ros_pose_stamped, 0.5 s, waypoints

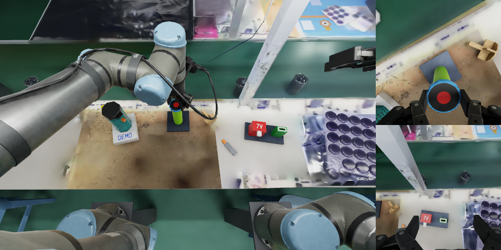R 374 -373 417, 47 -2 -88, -1 -100 1, 88. L 428 57 157, 0 0 -100, -47 -88 0, 56. Camera 72 7 749, 41 1 -91, 0 -100 -1
right_pose: {position: {x: 0.3743, y: -0.3728, z: 0.4174}, orientation: {x: 0.970, y: -0.003, z: 0.242, w: 0.008}}
right_gripper: {position: 0.0876}
left_pose: {position: {x: 0.4281, y: 0.0567, z: 0.1569}, orientation: {x: -0.971, y: 0.241, z: 0.002, w: 0.000}}
left_gripper: {position: 0.0561}

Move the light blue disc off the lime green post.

left_pose: {position: {x: 0.3940, y: 0.0667, z: 0.1873}, orientation: {x: -0.970, y: 0.241, z: 0.003, w: 0.000}}
left_gripper: {position: 0.0160}
